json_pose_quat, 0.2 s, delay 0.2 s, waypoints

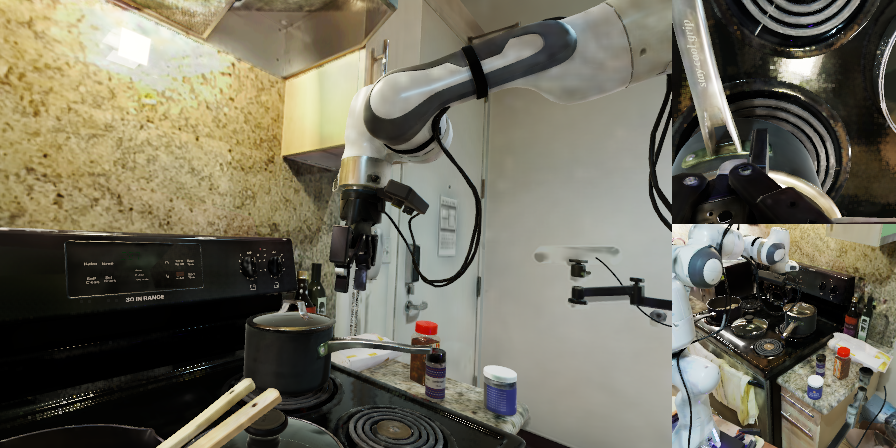R 582 -5 271, 4 8 -100, -2 100 8, 74. Camera 343 525 360, 46 -89 3, -89 -46 5
{"arm": {"position": [0.582, -0.005, 0.271], "rotation": [0.022, -0.008, 0.999, 0.039], "gripper": 0.074}}

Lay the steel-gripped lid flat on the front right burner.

{"arm": {"position": [0.657, -0.040, 0.276], "rotation": [0.051, 0.008, 0.999, 0.014], "gripper": 0.068}}
